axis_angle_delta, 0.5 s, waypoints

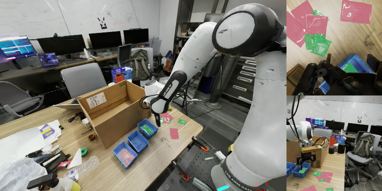R 463 2 96, -14 -12 -98, -77 64 4, 75. Camera 99 395 738, 65 -47 -59, -62 -79 -5

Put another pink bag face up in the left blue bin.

position: -4.3 -4.2 -0.6; rotation: 0.06 0.32 -0.94 56.4; gripper: 7.6
